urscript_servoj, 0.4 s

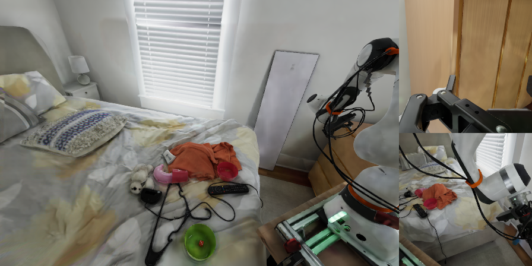R joints -42 39 -4 -107 -68 125 43, 326 -555 152, -50 -61 -62, 35 51 -79, 89. Camera -52 661 691, 75 -37 -56, -41 -91 5
servoj([-0.7256, 0.6727, -0.0614, -1.8661, -1.1893, 2.1760, 0.7562])
rq_move(0)

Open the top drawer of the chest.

servoj([-0.8676, 1.0280, -0.0547, -1.6228, -1.4687, 2.1733, 0.9866])
